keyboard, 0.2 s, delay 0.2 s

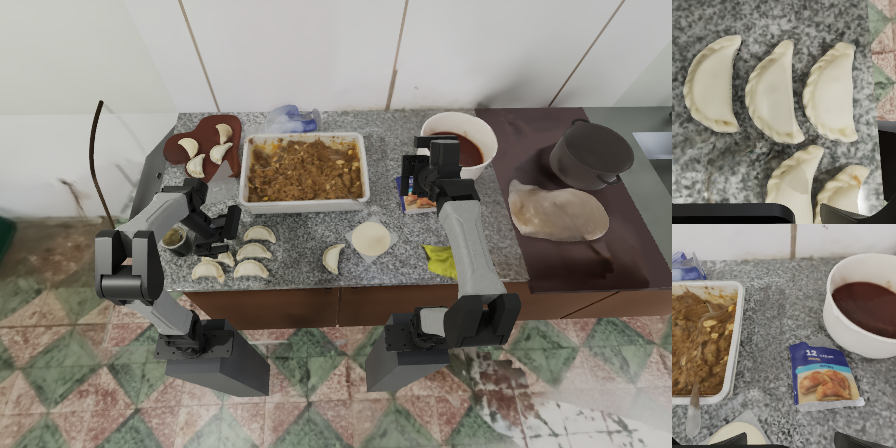R 230 758 547, -5 66 75, 100 2 6, 73. L -337 942 456, 35 94 -3, -4 -2 -100, 64. Camera 992, 2 87 50, 100 -2 0

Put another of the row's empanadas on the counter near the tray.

L> w1 x1
